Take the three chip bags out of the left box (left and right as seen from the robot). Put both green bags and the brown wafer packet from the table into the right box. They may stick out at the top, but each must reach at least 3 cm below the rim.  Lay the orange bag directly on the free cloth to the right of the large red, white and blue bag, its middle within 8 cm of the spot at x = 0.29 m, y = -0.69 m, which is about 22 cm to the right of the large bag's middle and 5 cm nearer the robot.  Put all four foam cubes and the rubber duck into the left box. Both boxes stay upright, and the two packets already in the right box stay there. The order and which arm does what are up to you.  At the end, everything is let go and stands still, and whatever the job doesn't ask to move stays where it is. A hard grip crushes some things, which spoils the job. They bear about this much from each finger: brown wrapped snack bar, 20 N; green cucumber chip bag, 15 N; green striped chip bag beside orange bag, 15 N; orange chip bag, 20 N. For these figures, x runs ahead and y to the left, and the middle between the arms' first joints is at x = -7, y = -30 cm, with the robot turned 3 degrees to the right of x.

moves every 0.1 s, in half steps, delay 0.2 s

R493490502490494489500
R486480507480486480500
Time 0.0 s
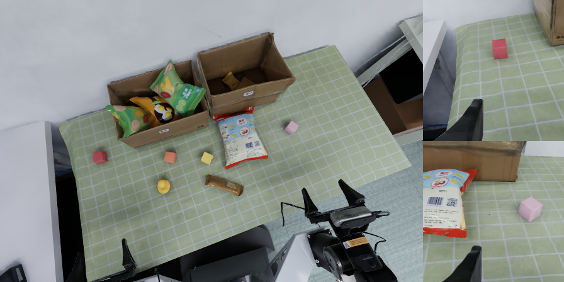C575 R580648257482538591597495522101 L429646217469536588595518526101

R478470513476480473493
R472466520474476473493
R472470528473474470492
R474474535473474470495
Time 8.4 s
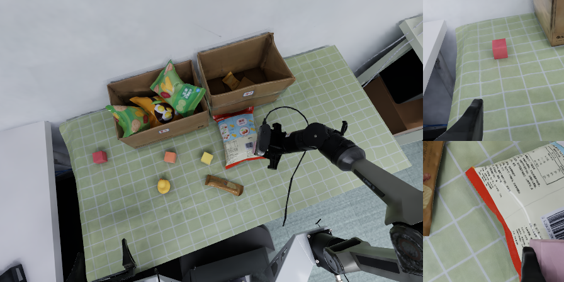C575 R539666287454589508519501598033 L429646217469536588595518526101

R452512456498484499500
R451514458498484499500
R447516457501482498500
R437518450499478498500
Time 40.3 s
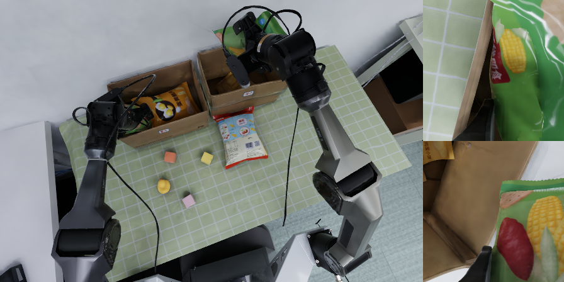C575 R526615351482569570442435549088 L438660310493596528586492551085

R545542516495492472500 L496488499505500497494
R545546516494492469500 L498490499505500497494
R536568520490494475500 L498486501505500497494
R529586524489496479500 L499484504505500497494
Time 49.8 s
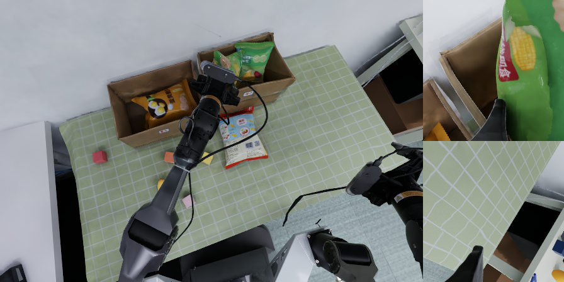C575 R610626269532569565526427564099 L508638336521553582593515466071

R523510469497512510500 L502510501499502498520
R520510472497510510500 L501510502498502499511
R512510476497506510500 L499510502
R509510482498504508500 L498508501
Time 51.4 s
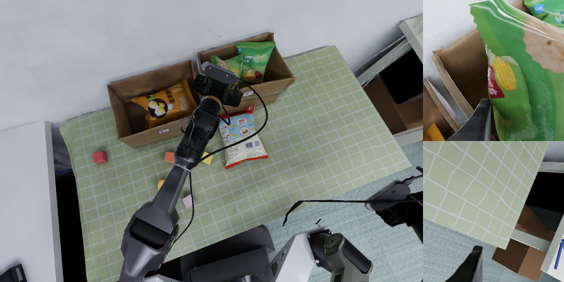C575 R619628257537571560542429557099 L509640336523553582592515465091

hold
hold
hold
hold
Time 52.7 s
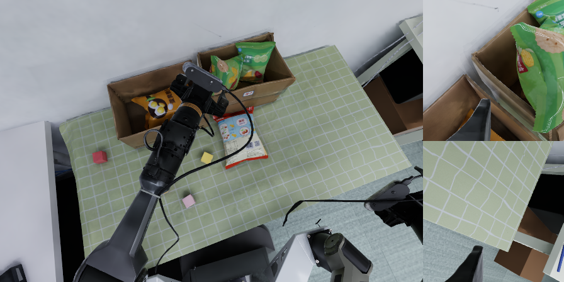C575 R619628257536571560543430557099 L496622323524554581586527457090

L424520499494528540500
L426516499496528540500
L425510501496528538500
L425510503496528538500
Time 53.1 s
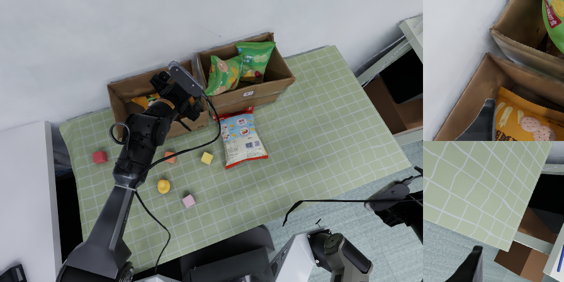C575 R619628257536571560543430557099 L482626323523562575569543443084

L425516503496528540500
L425522503494528540495
L425526503494528540495
L425526503492528539495
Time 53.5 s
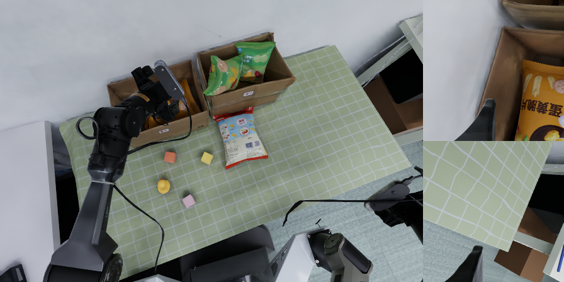C575 R619628257536571560543430557099 L469626324520568571548556433083

L425524503494528540500
L425524503494528540500
L423524503494528540500
L420526504491528541495
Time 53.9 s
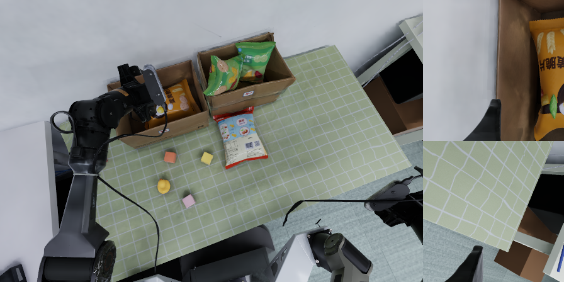C575 R619628257536571560543430557099 L455629324515573566524562425077

L418530503491526541495
L426548505492524537500
L436564508494520531500
L450568510495516526500
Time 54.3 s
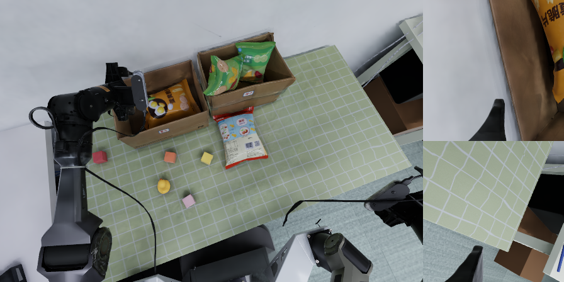C575 R619628257536571560543430557099 L442631325509578562499563422072

L468570512498510516500
L482564512497504510500
L491556512
L495548511
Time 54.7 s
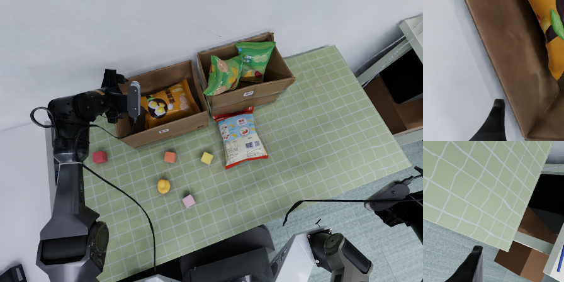C575 R619628257536571560543430557099 L435640326505580560484560422072

L496540509
L498534508
L498532506
L498532506
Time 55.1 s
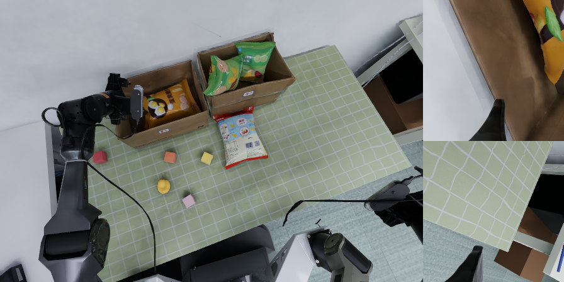C575 R619628257536571560543430557099 L434646327504580560484560421072

L498532506
L498532506
L499526504
L499520502
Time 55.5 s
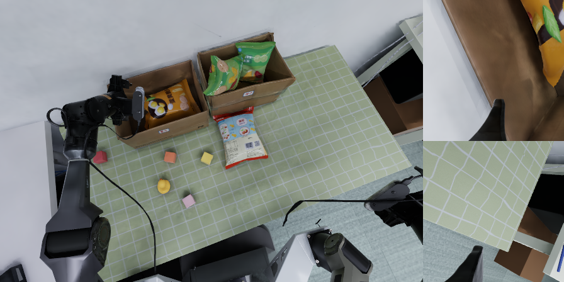C575 R619628257536571560543430557099 L434649328504580560483560421072

L501516502
L499512502
L501512502
L501512502
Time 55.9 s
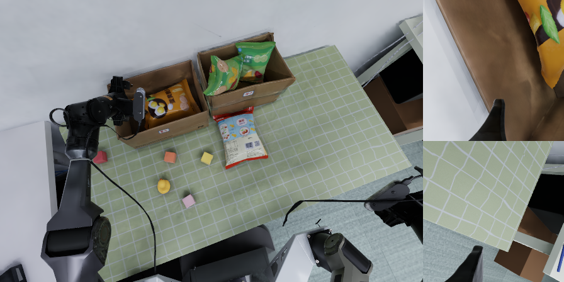C575 R619628257536571560543430557099 L433651328504580560483559421072

L499510502
L500508500
L502504501
hold
hold
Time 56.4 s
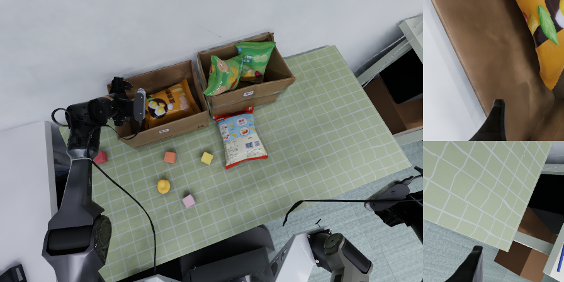C575 R619628257536571560543430557099 L433652328504580559483559421072

hold
L503526511
L505554522501502498500
L504562524
L506566526
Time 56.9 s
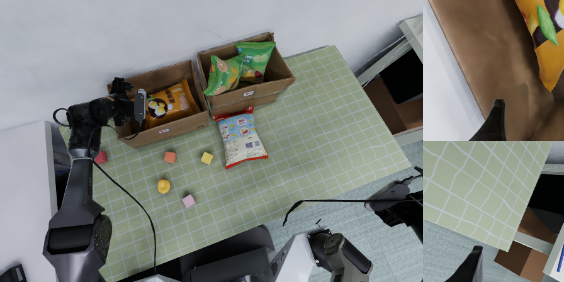C575 R619628257536571560543430557099 L433655329504580559483559421072

L506566531
L507550529
L507550527502502501500
L509548527
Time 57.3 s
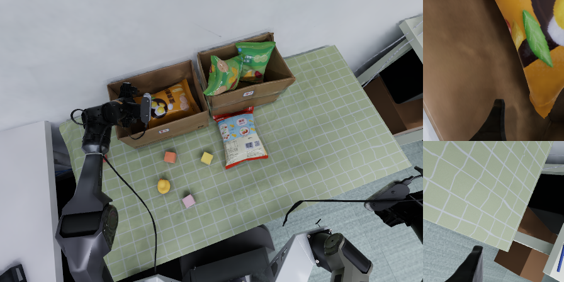C575 R619628257536571560543430557099 L433668332504581558484558420072

L511538530
L511530528
L511514520502504501495
L511504507500502500495
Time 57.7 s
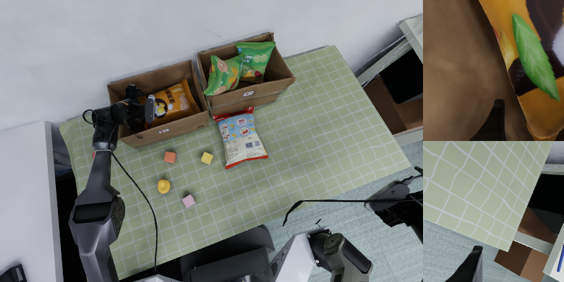C575 R619628257536571560543430557099 L433677337504581559484559421072

L508498500498502499492
L508496500498502499492
L508496500498502499492
L508496500498502499492
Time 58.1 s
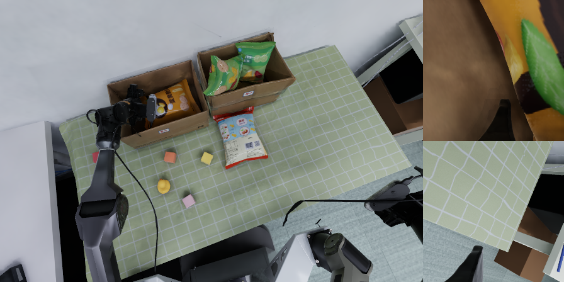C575 R619628257536571560543430557099 L433679338505580560484559421063

L506498500498502499492
L506500500500500500492
L502502501500500500492
L500502500500500500492
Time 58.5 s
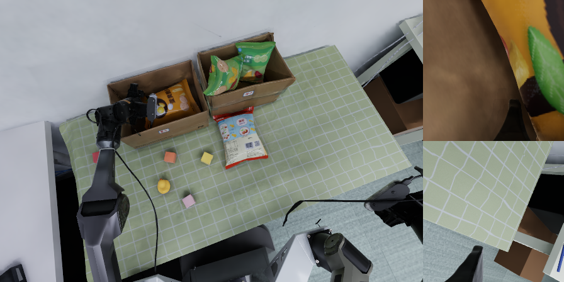C575 R619628257536571560543430557099 L434678338505581559483559421051

L499498502502500501492
L499500502502500501492
L500478500502500501492
L501456496504500501492
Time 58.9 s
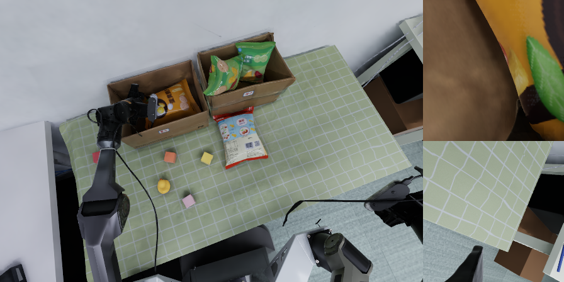C575 R619628257536571560543430557099 L435679338505581559483559421041

L504428493506500502492
L504406491508500502495
L504382493512500501495
L503368490513500499506
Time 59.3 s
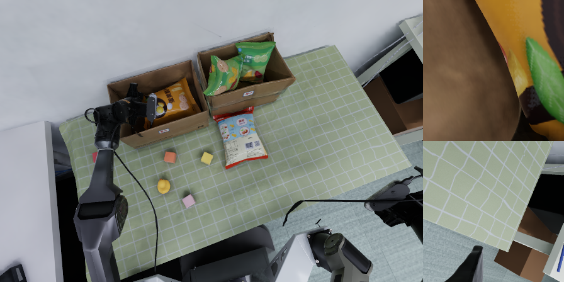C575 R619628257536571560543430557099 L435674337505580559483559421038

L504364486513500499500
L505364483513498499500
L507366475515498500500
L508366469516498500500
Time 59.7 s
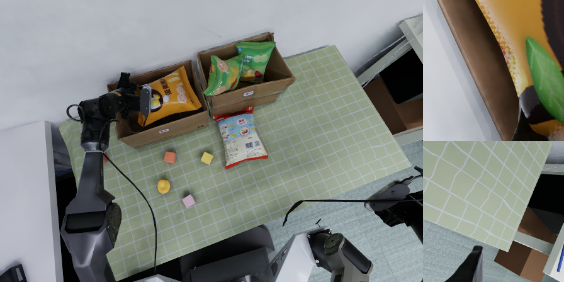C575 R619628257536571560543430557099 L436655336505576564482564425038

L512370462516500500500
L512372462516500500500
L507410475512498501500
L503448488508498500500
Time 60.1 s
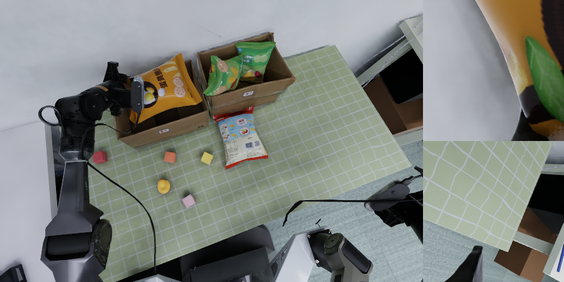C575 R619628257536571560543430557099 L437634331505571570482569430038

L502482494
L499498496
L499494498
L498488499
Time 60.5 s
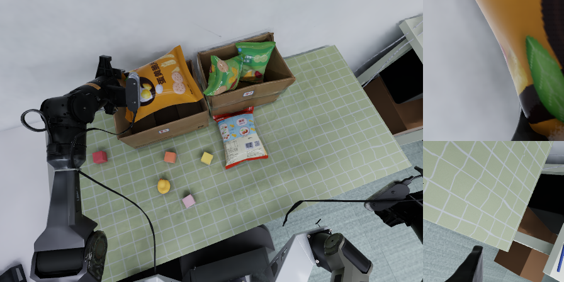C575 R619628257536571560543430557099 L438626330505569573482572433038

L498486499
L500488500
L500492500
L499496502
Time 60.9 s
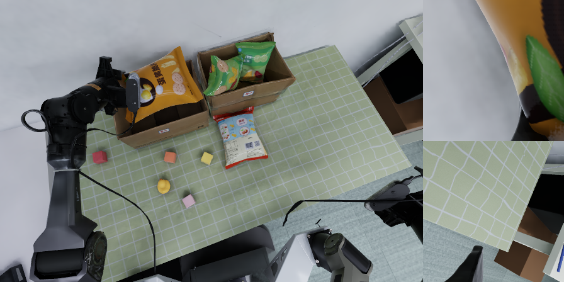C575 R619628257536571560543430557099 L438626329504569573482572433038

hold
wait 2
L516502477502502501500
L533506453504502501500
L546508434506504502500
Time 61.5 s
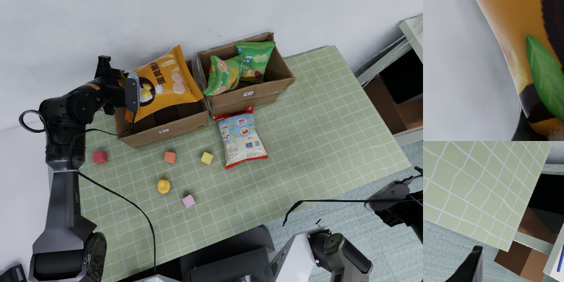C575 R619628257536571560543430557099 L438625329504568573482572433038

L540502450506504502500
L540500450508504502500
L541502445508504502500
L546508434506504502500
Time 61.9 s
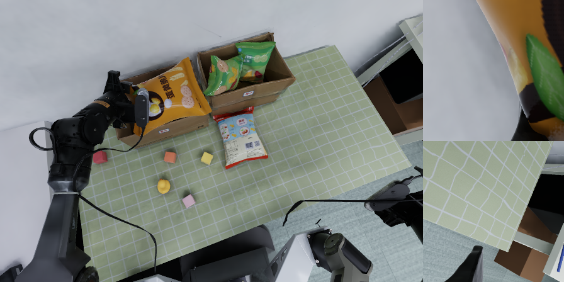C575 R619628257536571560543430557099 L445626319505567574481574435038

L538506450
L544506458506502502500
L554508458508504502500
L568512454508504502500
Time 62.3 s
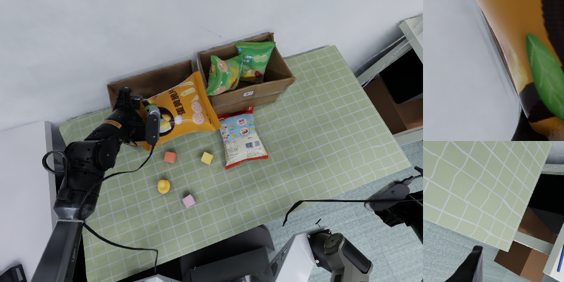C575 R619628257536571560543430557099 L452626310507565576479575438038

L553510464505504503500
L558510476508504502500
L564510484509506504500
L579514483510508503500
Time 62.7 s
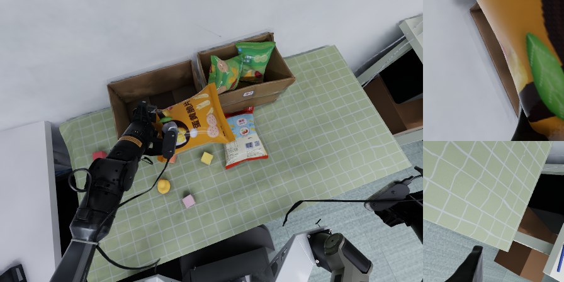C575 R619628257536571560543430557099 L462628303507562578476577441038

L561510487508506502500
L561510495508506502500
L568512501507506504500
L581516505509508504500
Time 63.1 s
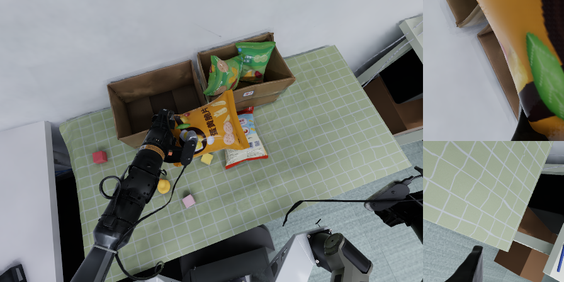C575 R619628257536571560543430557099 L473629301509558581472580446038

L565520505505506503500
L563518510505506503500
L568516516507506504500
L580518517509506506500
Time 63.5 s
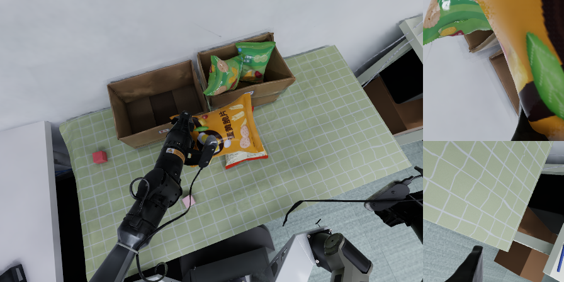C575 R619628257536571560543430557099 L484630301511554584469582452038

L559518513507504506500
L556518515507502506500
L559518518506502508500
L572518519508504508500
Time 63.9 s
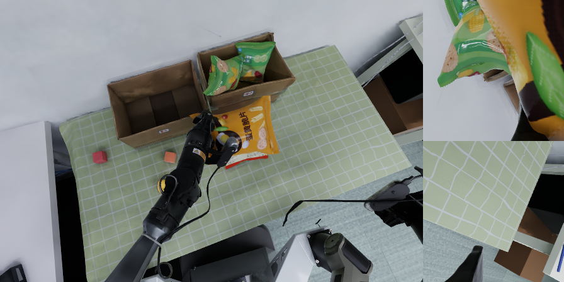C575 R619628257536571560543430557099 L498632303516550585465584458038

L554516514506502508500
L554516514507502506500
L558516517508502508500
L569518520510502509500
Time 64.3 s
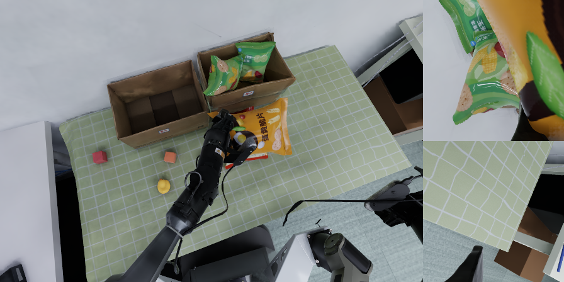C575 R619628257536571560543430557099 L510635305519547586462585463038

L552516514509500506500
L554516514509500506500
L558514517509500506500
L569514520510502509500
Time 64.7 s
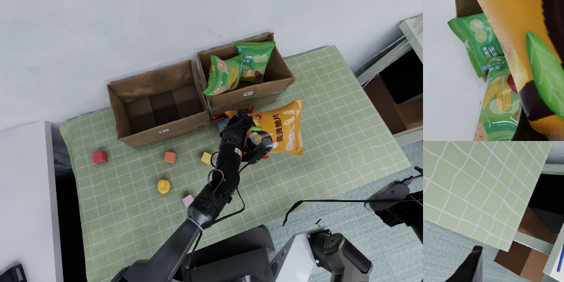C575 R619628257536571560543430557099 L522637307522544587459585468038

L552514514508502508500
L552518514508502508500
L558520517508502508500
L567520520510502509500
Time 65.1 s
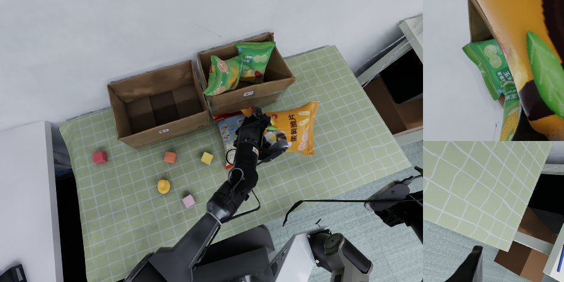C575 R619628257536571560543430557099 L534639309525540588456586474038

L550518513506500508500
L547530510507498504500
L548540513510498503500
L554546516510498503500
